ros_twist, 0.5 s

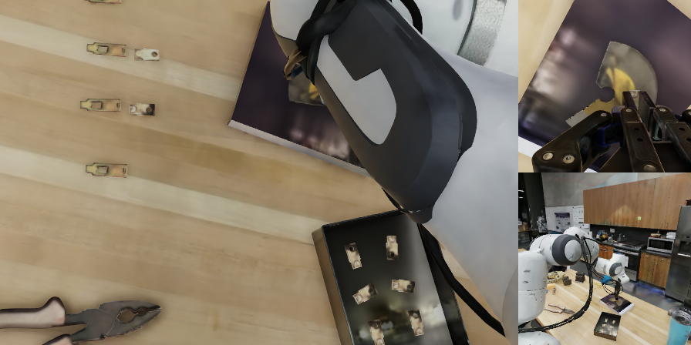R 607 -80 35, 3 1 -100, 98 22 3, 11. Camera 297 206 695, 27 -27 -92, -7 -96 26

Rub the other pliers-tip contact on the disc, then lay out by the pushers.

twist: {linear: {x: -0.006, y: -0.059, z: 0.000}, angular: {x: 0.01, y: 0.00, z: -2.12}}
gripper: {position: 0.000}
